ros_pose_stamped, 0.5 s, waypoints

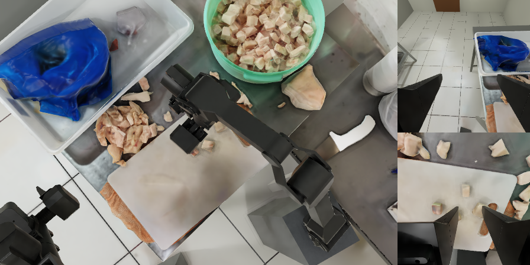R 358 -103 124, -4 -1 -100, 34 -94 -1, 36. L 348 307 340, 74 17 -65, 23 -97 0, 86. Camera 180 15 1226, 15 -8 -99, -48 -88 0
right_pose: {position: {x: 0.3584, y: -0.1027, z: 0.1245}, orientation: {x: 0.984, y: 0.174, z: -0.019, w: 0.000}}
right_gripper: {position: 0.0365}
left_pose: {position: {x: 0.3481, y: 0.3073, z: 0.3398}, orientation: {x: -0.903, y: -0.105, z: -0.415, w: 0.046}}
left_gripper: {position: 0.0860}

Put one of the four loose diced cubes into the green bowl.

right_pose: {position: {x: 0.3727, y: -0.0878, z: 0.1205}, orientation: {x: 0.964, y: 0.266, z: -0.024, w: -0.003}}
right_gripper: {position: 0.0366}
left_pose: {position: {x: 0.3481, y: 0.3073, z: 0.3397}, orientation: {x: -0.903, y: -0.105, z: -0.415, w: 0.046}}
